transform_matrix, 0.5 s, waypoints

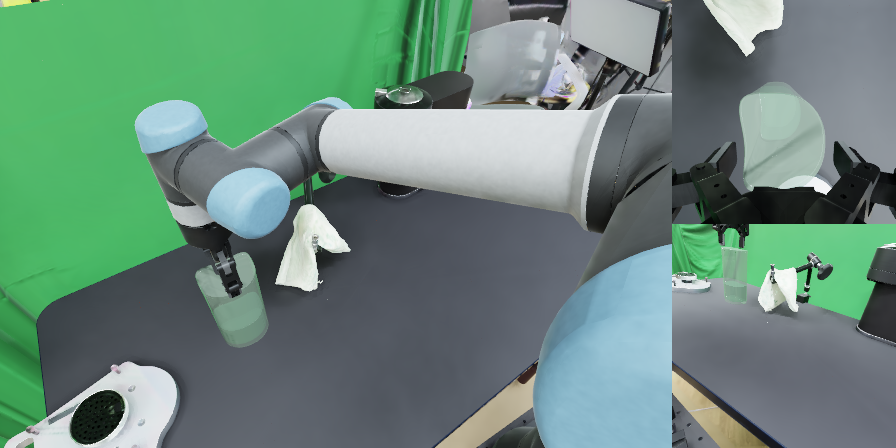R 478 321 224, 0 0 -100, -100 -3 0, 85. Camera 57 334 748, 60 -32 -73, -47 -88 0
matrix: 0.030 -1.000 -0.002 0.478 -1.000 -0.030 -0.005 0.321 0.005 0.002 -1.000 0.224; gripper: 0.085

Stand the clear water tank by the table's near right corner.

matrix: 0.028 -1.000 -0.003 0.478 -1.000 -0.028 -0.005 0.320 0.005 0.003 -1.000 0.186
